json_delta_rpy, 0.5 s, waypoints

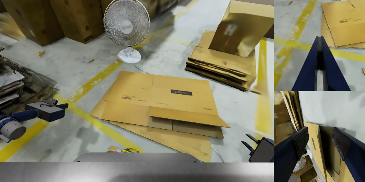R 408 -650 160, 83 -8 -54, -51 24 -82, 44. L 559 422 282, 70 -25 -67, -34 -94 -1, 0. Base. Camera 117 1 925, 66 0 -75, 0 -100 0

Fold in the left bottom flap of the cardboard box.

{"right": {"position": {"x": 0.0, "y": 0.1, "z": 0.0}, "rotation": {"roll": 0.1, "pitch": 0.1, "yaw": 0.0}, "grip": 0.50}, "left": {"position": {"x": -0.1, "y": 0.2, "z": -0.3}, "rotation": {"roll": 0.1, "pitch": 0.1, "yaw": 0.0}}, "base": {"forward": -8.6, "left": 22.7, "turn_left": 2.2}}
